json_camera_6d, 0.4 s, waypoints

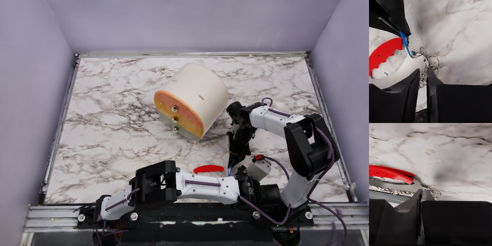R 174 153 985, -24 67 70, 97 23 11, 3. L 174 209 934, 14 -21 97, 81 59 1, 13. Camera 965, 0 -49 -87
{"right": {"position": [0.174, 0.153, 0.985], "rotation": [0.088, -0.706, 0.703, 0.967, 0.229, 0.109], "gripper": 0.003}, "left": {"position": [0.174, 0.209, 0.934], "rotation": [0.576, -0.780, -0.247, 0.806, 0.591, 0.013], "gripper": 0.013}}

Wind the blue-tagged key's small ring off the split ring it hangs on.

{"right": {"position": [0.174, 0.153, 0.985], "rotation": [0.088, -0.704, 0.705, 0.968, 0.228, 0.107], "gripper": 0.000}, "left": {"position": [0.172, 0.208, 0.945], "rotation": [0.585, -0.769, -0.259, 0.795, 0.606, -0.004], "gripper": 0.014}}
